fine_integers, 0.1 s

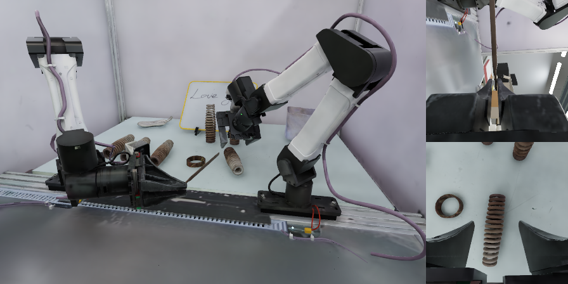R 234 -119 87, 74 34 -58, 42 -91 0, 81. L -194 -61 154, 40 -92 -3, -6 -7 100, 4. Camera -598 -197 403, 92 17 -36, 18 -98 0
23367,-11890,8714,-25745,-5596,-13194,8113,-19439,-6058,15382,15978,2620,3823,417

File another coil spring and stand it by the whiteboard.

22949,-12120,9329,-26211,-4548,-13582,8178,-19447,-6064,15395,15980,2623,3820,0
